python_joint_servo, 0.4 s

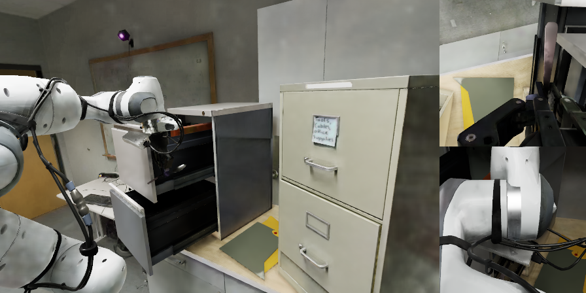R joints 11 -39 1 -134 1 103 26, 374 78 474, 14 4 -99, 26 96 7, 6. Camera -184 -539 760, 81 53 -24, 54 -84 -5
arm.servo_j([0.187, -0.677, 0.009, -2.333, 0.009, 1.802, 0.459])
arm.gripper.move(0.006)

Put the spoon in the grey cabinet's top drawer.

arm.servo_j([0.200, -0.681, -0.001, -2.339, 0.001, 1.802, 0.463])
arm.gripper.move(0.000)
